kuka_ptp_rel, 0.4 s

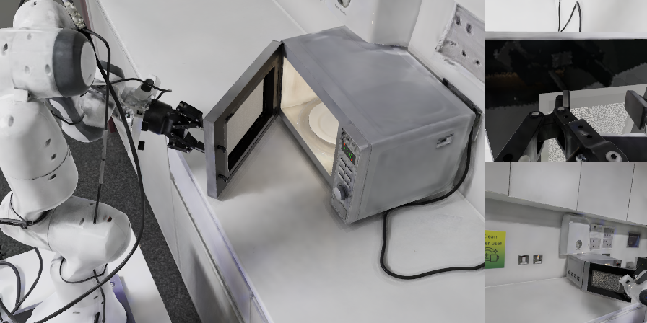R joints 48 -6 15 -149 -68 95 54, 369 188 138, 72 -65 -26, -21 16 -96, 60. Camera 1 -807 1080, 30 66 -69, 91 -41 0

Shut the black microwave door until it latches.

PTP_REL {A1 -3.83, A2 -3.50, A3 -4.79, A4 -4.03, A5 -9.26, A6 6.54, A7 -0.37}
GRIP(60.6)
